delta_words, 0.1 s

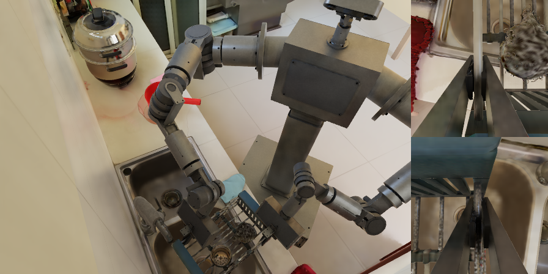R -75 1151 366, -37 88 -28, -60 0 80, 6. L 215 1141 361, -34 91 -25, -60 0 80, 6. Base. Camera 1228, 0 80 59, 100 0 0

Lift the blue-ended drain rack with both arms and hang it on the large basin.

R left 7 down 1 away 2 cw 1 close 6 L left 7 down 1 near 4 cw 1 close 5 B500500500
